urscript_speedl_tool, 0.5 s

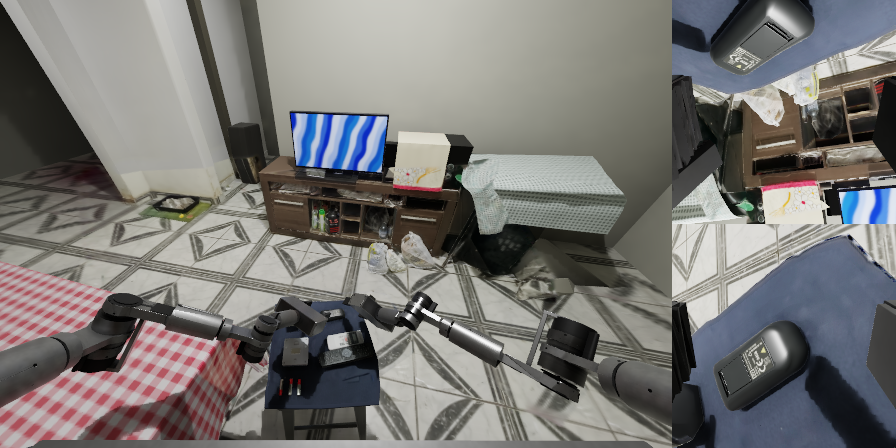R 64 758 520, -42 68 61, 73 65 -22, 72. L -71 724 485, 34 72 60, -83 -7 55, 72. Base. Camera 822, 0 58 81, 100 1 0

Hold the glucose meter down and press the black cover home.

halt
